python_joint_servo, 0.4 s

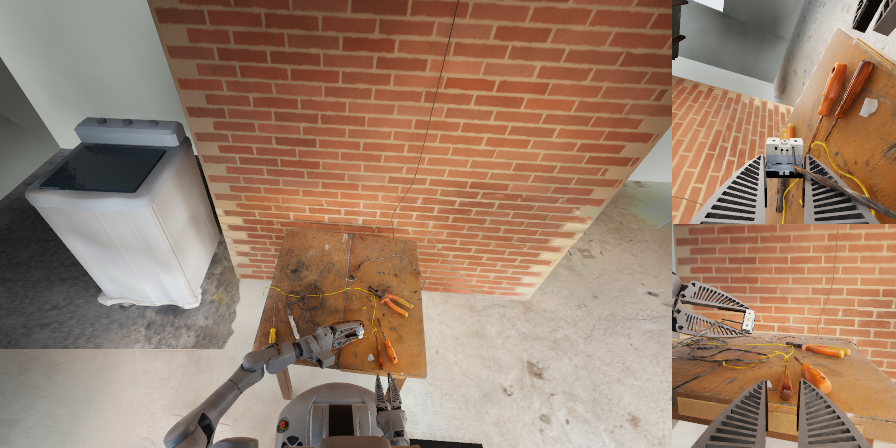R joints -118 -12 -15 -95 -5 41 -18, 352 -157 36, 100 8 -5, 8 -100 3, 33. L joints 57 47 43 -96 36 -29 -7, 505 -58 99, 43 -87 -25, -34 10 -93, 39. Camera -93 46 1293, 70 -2 -71, -1 -100 2
right.servo_j([-2.062, -0.218, -0.263, -1.657, -0.091, 0.716, -0.320])
right.gripper.move(0.033)
left.servo_j([0.988, 0.825, 0.744, -1.670, 0.630, -0.504, -0.118])
left.gripper.move(0.039)

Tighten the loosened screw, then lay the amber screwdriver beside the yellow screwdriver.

right.servo_j([-2.028, -0.206, -0.272, -1.596, -0.079, 0.765, -0.319])
right.gripper.move(0.034)
left.gripper.move(0.029)
